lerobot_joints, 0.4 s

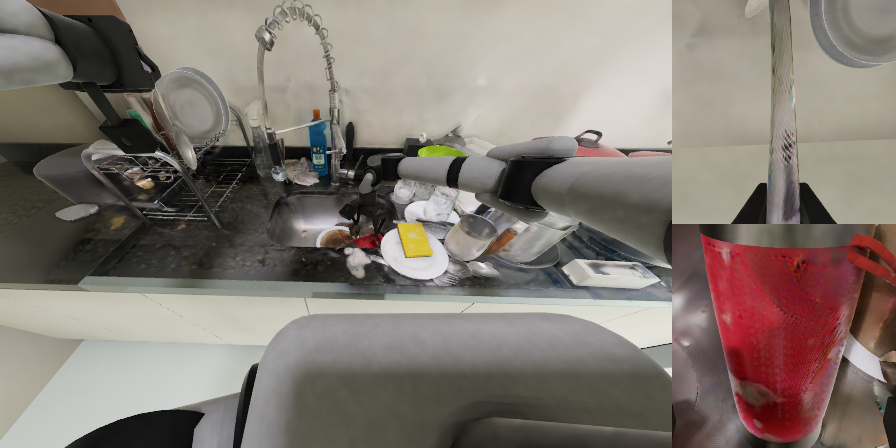R joints -65 17 -71 -65 -9 -4 -85, 510 -50 -20, -28 -4 -96, 71 66 -24, 89. L joints -139 90 -112 -108 -70 -20 -14, 445 352 414, 96 8 -27, -8 100 0, 13. Torso joints 639. Base. Camera 64 58 461, 69 0 -72, -1 -100 0
{"right_j1.pos": -64.7, "right_j2.pos": 17.2, "right_j3.pos": -71.3, "right_j4.pos": -64.9, "right_j5.pos": -9.2, "right_j6.pos": -3.9, "right_j7.pos": -85.2, "right_grip.pos": 99, "left_j1.pos": -139.1, "left_j2.pos": 90.1, "left_j3.pos": -111.8, "left_j4.pos": -108.0, "left_j5.pos": -70.2, "left_j6.pos": -19.5, "left_j7.pos": -13.6, "left_grip.pos": 14, "t1.pos": 638.8, "forward.pos": 0.0, "left.pos": 0.0, "turn_left.pos": 0.0}

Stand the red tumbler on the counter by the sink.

{"right_j1.pos": -62.2, "right_j2.pos": 16.4, "right_j3.pos": -73.0, "right_j4.pos": -63.8, "right_j5.pos": -10.7, "right_j6.pos": -2.8, "right_j7.pos": -81.4, "right_grip.pos": 99, "left_j1.pos": -139.1, "left_j2.pos": 90.1, "left_j3.pos": -111.8, "left_j4.pos": -108.0, "left_j5.pos": -70.2, "left_j6.pos": -19.5, "left_j7.pos": -13.7, "left_grip.pos": 0, "t1.pos": 638.8, "forward.pos": 0.0, "left.pos": 0.0, "turn_left.pos": 0.0}
